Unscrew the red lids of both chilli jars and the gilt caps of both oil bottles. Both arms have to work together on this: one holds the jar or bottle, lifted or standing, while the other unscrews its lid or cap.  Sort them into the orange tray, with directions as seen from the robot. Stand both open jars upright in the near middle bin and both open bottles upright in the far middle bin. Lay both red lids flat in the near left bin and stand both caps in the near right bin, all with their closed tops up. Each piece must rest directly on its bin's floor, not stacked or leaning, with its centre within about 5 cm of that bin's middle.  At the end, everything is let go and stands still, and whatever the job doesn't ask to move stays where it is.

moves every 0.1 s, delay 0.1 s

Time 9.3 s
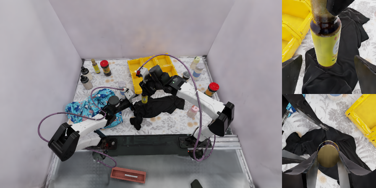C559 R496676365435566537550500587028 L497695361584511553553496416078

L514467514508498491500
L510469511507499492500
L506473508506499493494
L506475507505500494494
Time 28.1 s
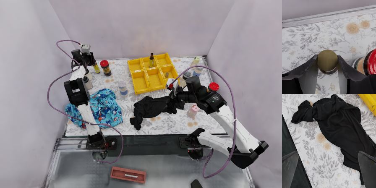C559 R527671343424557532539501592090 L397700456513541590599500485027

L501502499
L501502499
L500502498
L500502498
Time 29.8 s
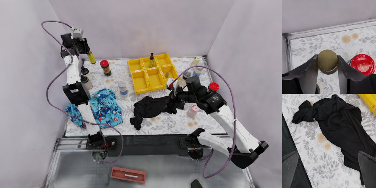C559 R527671343424557532539501592090 L399672450514547587599497486027

L509438450506501502490
L508421450512501503490
L518419441514504504490
L528428433512507503490
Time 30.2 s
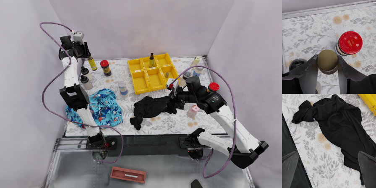C559 R527671343424557532539501592090 L402664437514550586599496486027

L552444424510515502490
L571455421510522501490
L585466417509527501490
L595469417509530500490
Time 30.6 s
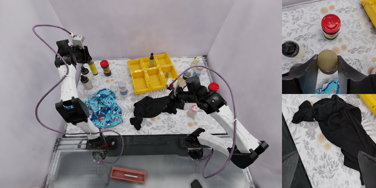C559 R527671343424557532539501592090 L418657413525549584596496474027

L593472418509530500490
L589475418509529499490
L586485418508528499490
L584494418506527499490
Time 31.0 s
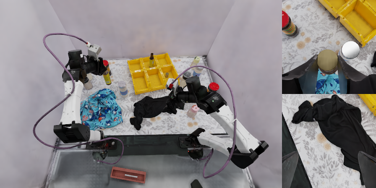C559 R527671343424557532539501592090 L447654388548546574584498447027

L582505420505526498490
L577512423505524498490
L573517428504520497490
L571515434506518496490
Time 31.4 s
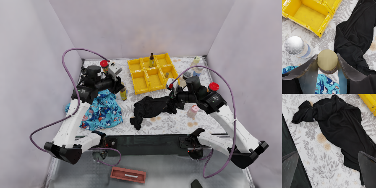C559 R527671343424557532539501592090 L475664359570549552561497421027

L572511440507516494490
L573508443508514492490
L566515454507510491490
L561522464507507489490
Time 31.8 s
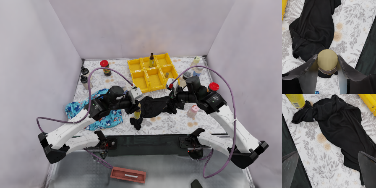C559 R527671343424557532539501592090 L498677333580552530536499407027

L542535487506500488490
L527543504506496488490
L518528513506494486490
L517511515506494485490
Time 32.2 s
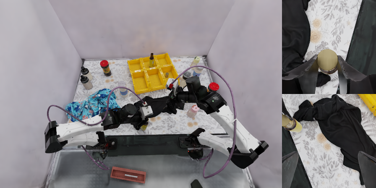C559 R527671343424557532539501592090 L504700326580554527532501405028

L516497512505496486490
L511503508503497491490
L506504505501497495490
L503504504500498498490
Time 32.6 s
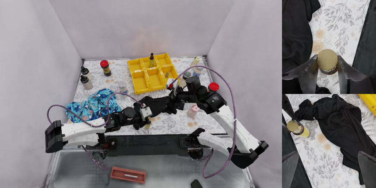C559 R527671343424557532539501592090 L508700329585542531534501406028

L500504503
L499504502
L499504502
L499504502
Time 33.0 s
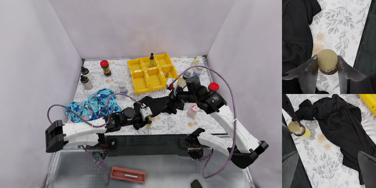C559 R527671343424557532539501592090 L508700329586541531534501406028

L499504502
L498504501
L498504501
L498504501
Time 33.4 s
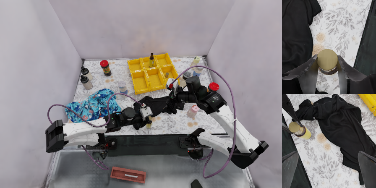C559 R527671343424557532539501592090 L509700329586541532535501406028

L498504501
L498504500
L498503500
L498503500499499502515
L498503500499499502515
L498503500500499501532
L500497500501500499520
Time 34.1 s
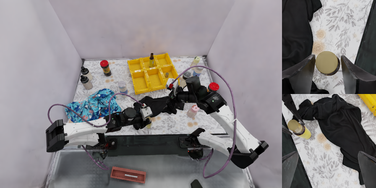C559 R527671343424557532539501592090 L507704329583546532536501407045

R493504490499500498500 L496479498502501496527
R486508480499499496500 L491466495502501495514
R474516465498498494500 L479451498503500492527
R470522458496501493500 L471438502504498490517
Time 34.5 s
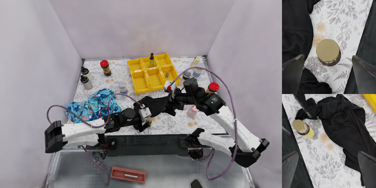C559 R523672336424559526532499595090 L503701328583546533536501407076

R469530467496505493500 L464435523508494483514
R469534480497509494500 L460439537511492479500
R474536501498512497500 L459448549514491476500
R476535513499512499500 L463457550515493475500
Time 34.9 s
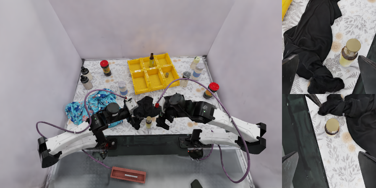C559 R513683323428566519526500597090 L488682341582525551553499415090

R481525516500510501500 L486475541515499479500
R483516514501507503500 L505485532515504482500
R487506510501505504500 L522489516514509487500
R492502507501504503500 L524490510512508489500
